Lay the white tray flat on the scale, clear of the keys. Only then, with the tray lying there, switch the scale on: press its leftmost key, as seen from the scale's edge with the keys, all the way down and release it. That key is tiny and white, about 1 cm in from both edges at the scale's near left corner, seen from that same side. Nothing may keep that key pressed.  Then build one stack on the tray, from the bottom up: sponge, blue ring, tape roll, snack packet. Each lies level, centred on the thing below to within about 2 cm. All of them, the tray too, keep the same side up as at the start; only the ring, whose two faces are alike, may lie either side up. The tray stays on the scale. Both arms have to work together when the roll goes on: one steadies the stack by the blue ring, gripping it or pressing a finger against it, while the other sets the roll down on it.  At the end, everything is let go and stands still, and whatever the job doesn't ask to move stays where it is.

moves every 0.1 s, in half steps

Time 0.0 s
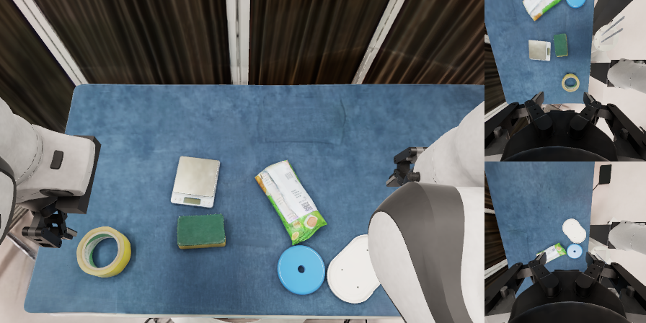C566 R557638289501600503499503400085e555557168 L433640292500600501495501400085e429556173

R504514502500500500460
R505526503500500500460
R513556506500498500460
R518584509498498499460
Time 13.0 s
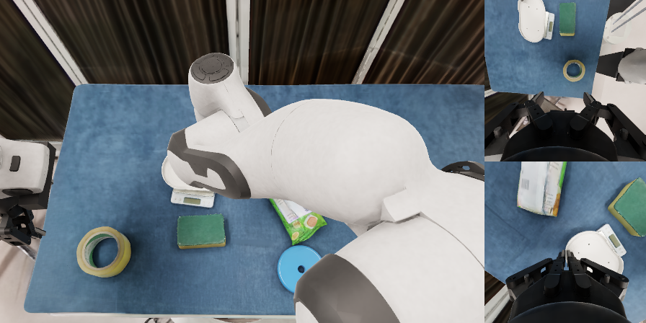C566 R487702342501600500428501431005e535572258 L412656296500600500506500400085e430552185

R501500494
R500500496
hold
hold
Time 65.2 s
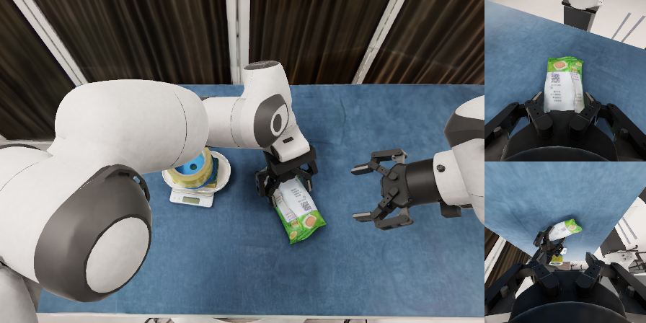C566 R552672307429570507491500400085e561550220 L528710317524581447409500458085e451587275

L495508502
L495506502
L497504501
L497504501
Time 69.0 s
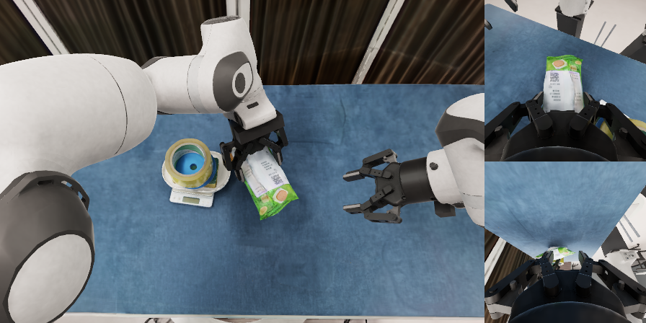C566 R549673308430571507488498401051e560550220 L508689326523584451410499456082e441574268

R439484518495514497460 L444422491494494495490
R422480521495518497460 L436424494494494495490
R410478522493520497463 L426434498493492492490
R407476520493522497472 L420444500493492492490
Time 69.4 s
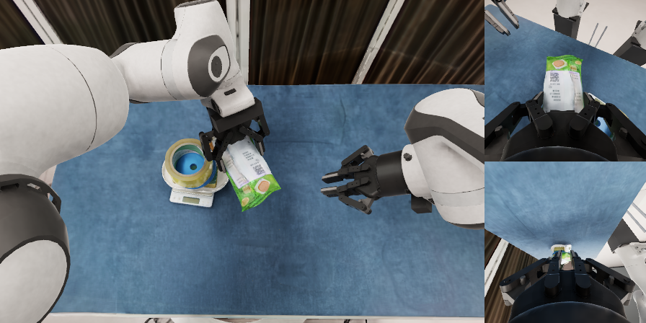C566 R540672312431572510481495402020e558549218 L498684329523584451411498455082e438571265

R407474520492524498480 L419454499493492492490
R431478514495518497489 L442462492493494492490
R431478514496518500500 L443466493494494493490
R429480520496520500500 L443470495494494493490
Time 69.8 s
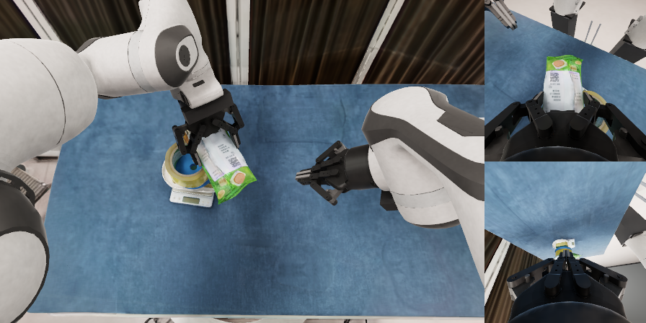C566 R526669316433573514470491405001e554549216 L484682332525584452412498452082e434570264

R418478523494522499500 L432470499494494493490
R432482517494518499499 L444470496494494493490
R427480519494518499499 L449472496494496493490
R424476526495520502499 L456476495494496495490
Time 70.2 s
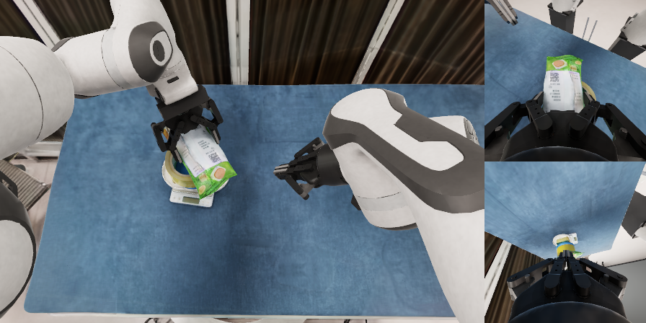C566 R515668318436574518461488409001e552549215 L474683335527584452414499449082e430570264

R414474532495522502499 L458480496494496495490
R427476528496518503499 L469478494494498495490
R422476530496518503499 L481478493495500496490
R420478533494520504499 L493480492495500496490
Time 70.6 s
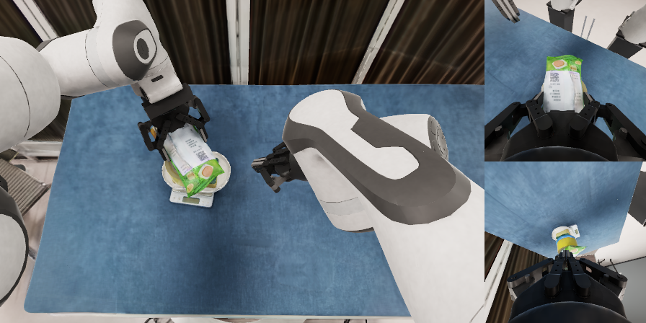C566 R504665321438575523452486414001e550549214 L467684336528584453415499448082e429570264

R411480538494522504499 L499480493495500496490
R424484535494516504499 L502480492495500496490
R419490537493516506499 L502480490495500496490
R420494539493518506499 L504480491495500496490
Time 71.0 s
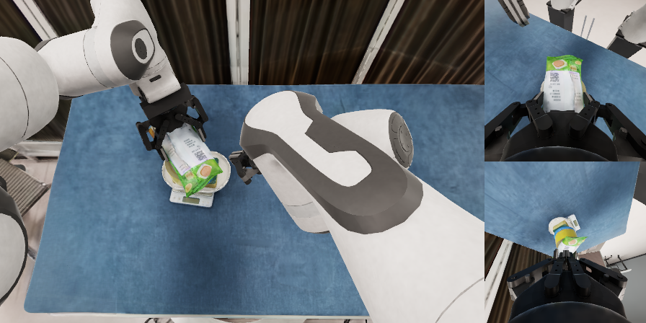C566 R494663324440575526444483419001e548549215 L467684336528584453415499448082e429570264

R419496541495520506499 L504480491495502496490
R422496539495518506499 L507478490495502496490
R442498530496512505499 L507478490495502496490
R452498531496510505499 L506480492495500496490
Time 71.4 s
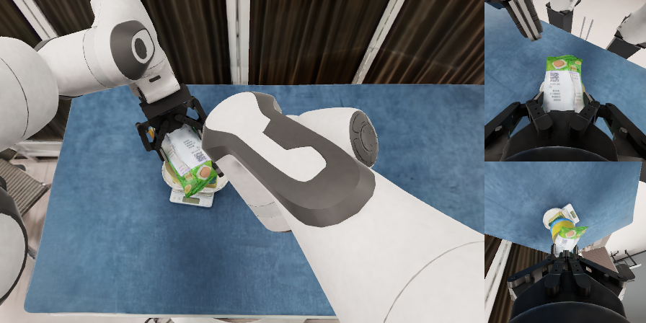C566 R484662326441575529437480425001e546550220 L467684335528583451414498448082e429570264

R460500530497508505499 L506480496
R460500528498508504499 L507482499
R461500526498506504499 L506486501
R463500522498506504499 L507492499
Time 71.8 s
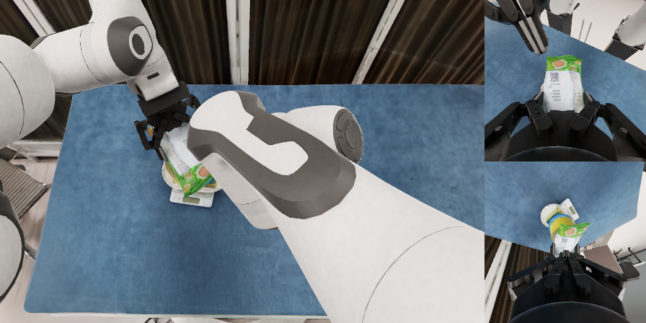C566 R481662328442575531435479427001e546551222 L467681335528582451414499449082e428570264

R466498521498506504499 L507496499
R467498522498506504499 L505500498
R473498520
R474498519
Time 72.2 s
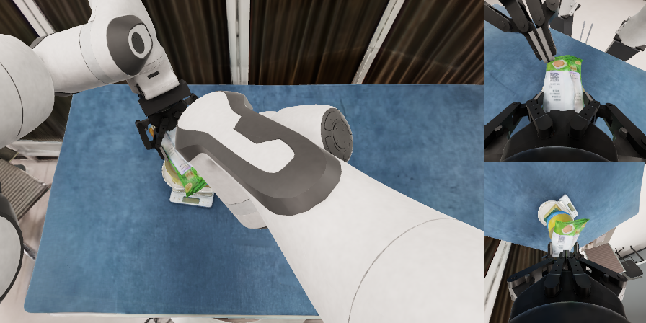C566 R478662329442575532433478429001e545551224 L468681335529582451414500448082e428570264

R476500518
R479500517
R482500516
R484498515
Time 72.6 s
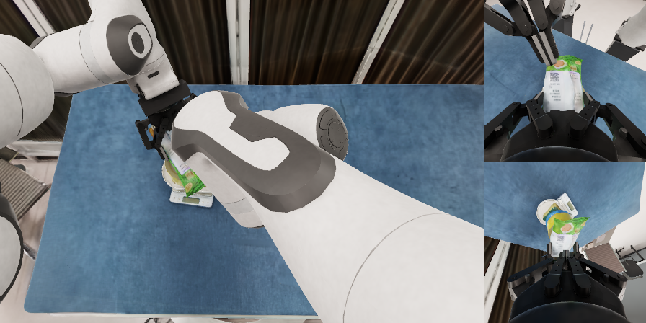C566 R477662330442575532433478429001e545551225 L468681335529582451414500448082e428570264

R485498513
R488498512
R491500509
R497500505
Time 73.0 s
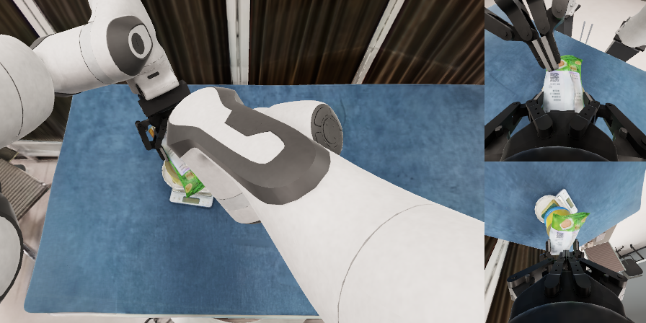C566 R475662331441574532433477429001e545552227 L467681335529582451414499448082e428570264

hold
hold
R504498500
R503498499
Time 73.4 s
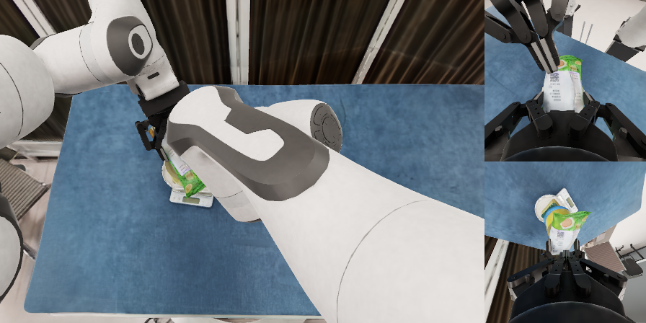C566 R475662332441574532433477429001e545552227 L467681335529582450414499448082e428570264

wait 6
R498504499 L499504502
R495508502 L499506502
R482524509 L498514504
R473538516 L498522504
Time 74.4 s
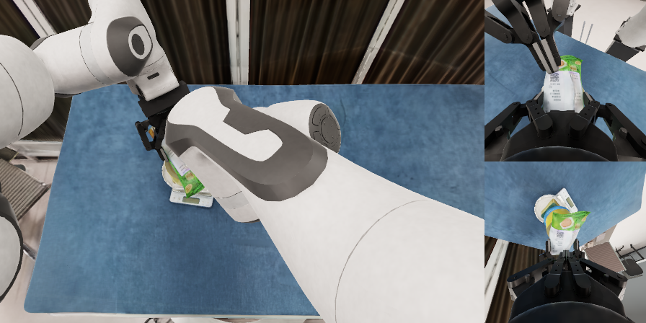C566 R474663331441575532433477430001e544552228 L467681335529582451415499448082e428570264

R460556523 L498526504
R452568531 L497528505
R453570533 L497522505
R456566532 L497518505
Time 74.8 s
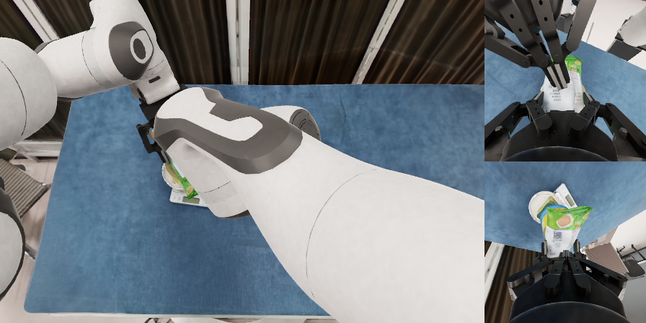C566 R469671334442575531433477430001e542556236 L467684335530582451415499448082e428570265

R465556528 L497512505
R474546523 L497508505
R481534517 L497508505
R484524515 L497508505
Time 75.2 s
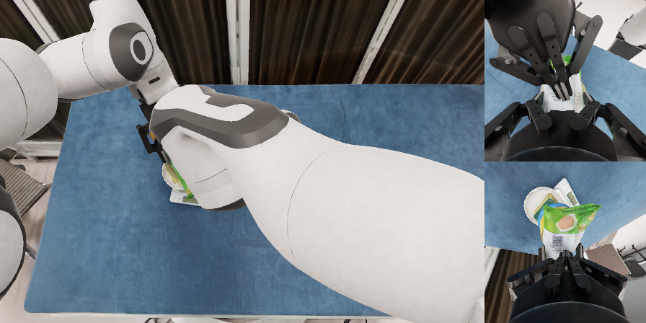C566 R466677336442575531433477430001e541559243 L467685335530582451415500447082e428571265

R487518509 L499504502500502500514
R489514508
R490512506
R491512505 L499496502
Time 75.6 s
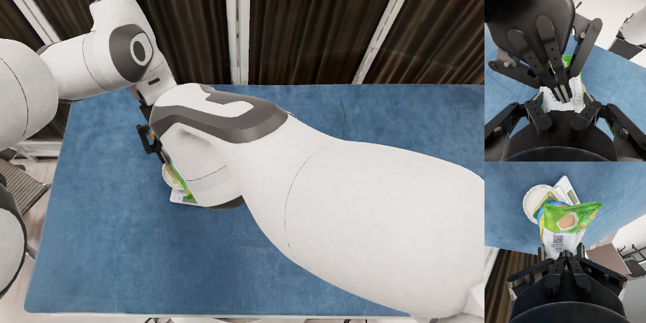C566 R466677336441575532433477430001e540560244 L467685335530582451415500447085e428571265

R494512504 L499490502
R494512504 L499484502
R494510504 L499472502
R495508502 L499460502
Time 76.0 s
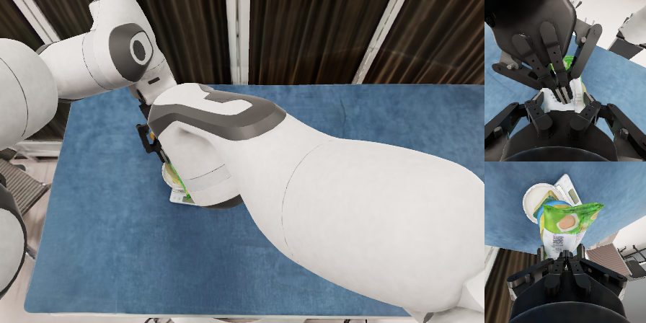C566 R465678337442575532433478430001e540561245 L467685335530582451415500448085e428571265

R496506500 L498450504
R498506499 L496444505
L488436516
L481434526
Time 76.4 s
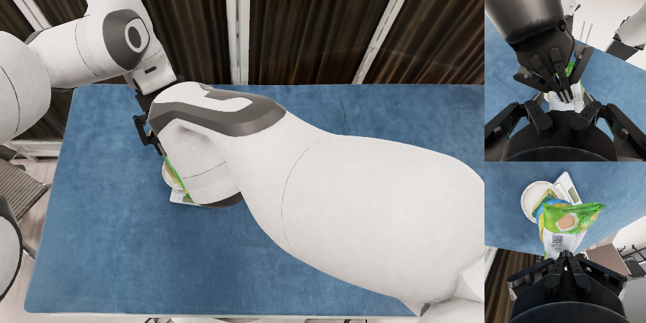C566 R464678337441574532433477429001e540561246 L467678337530582451414501449085e428570264

R504500497 L470428539
R504498495 L462424548
R504498495 L463434547
R507490494 L461436550
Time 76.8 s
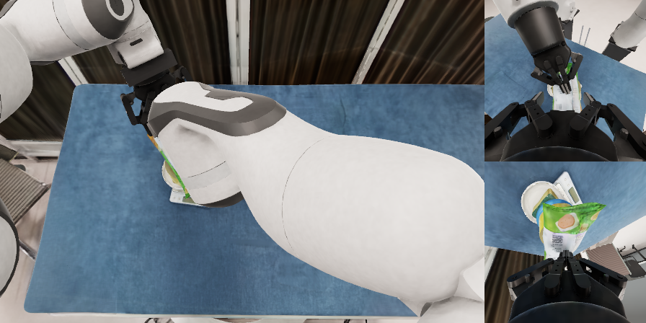C566 R464679337441574532433477429001e540561246 L463668342530582452414502449085e427569263

R511482492 L461438555
R513478491 L465450550496500505500
R526458483 L466458548496500505500
R538438476 L470464545496498505500
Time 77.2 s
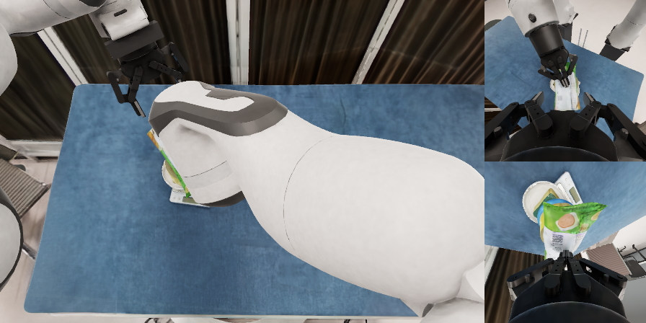C566 R465678338441574532433478429001e541561246 L459658349531582452414503449085e426571266

R552418465 L476478533494498504500
R565402456 L480490524495498506500
R564404453 L484500515495498506500
R564410448498502499540 L488504507495496506500
